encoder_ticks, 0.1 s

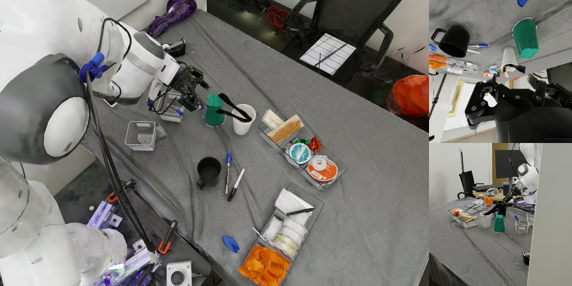R joints -16 15 37 -129 -73 123 128, 564 57 208, 38 -60 -70, 84 54 -1, 84. Camera 182 -291 894, 35 29 -89, 64 -77 0
1865,2215,2472,575,1220,3448,3506,84

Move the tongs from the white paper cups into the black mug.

1898,2279,2461,617,1163,3381,3547,84
